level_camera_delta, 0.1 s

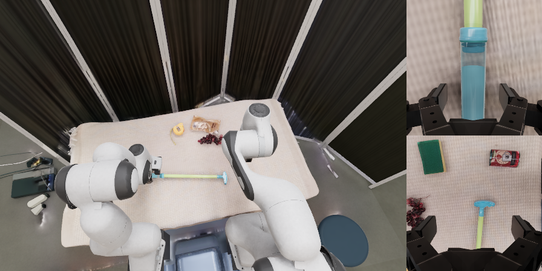R 181 934 441, 0 100 2, 6 2 -100, 85. L -304 1230 429, 0 100 -1, -3 -1 -100, 59. Camera 1256, -1 87 49, 100 1 0

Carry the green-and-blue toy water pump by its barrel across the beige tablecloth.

L500502501500500500460
